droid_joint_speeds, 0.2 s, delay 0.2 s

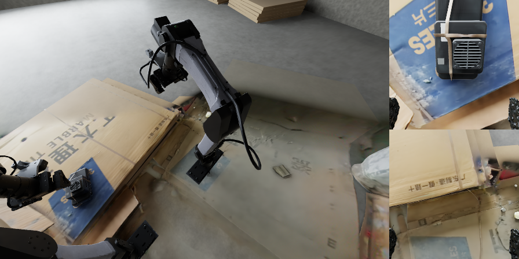R joints -16 77 99 -85 -5 -11, 273 -285 415, 46 -2 -89, -6 -100 0, 94. L joints 6 98 85 -71 4 26, 334 257 249, 11 -5 -99, -34 -94 1, 94. Camera -120 1 795, 36 -42 -83, -76 -65 0

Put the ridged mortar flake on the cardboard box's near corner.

[-0.57, 0.27, -0.02, 0.16, 0.05, -0.03, 0.00, 0.00, 0.00, 0.00, 0.00, 0.00, 0.00, 0.00]
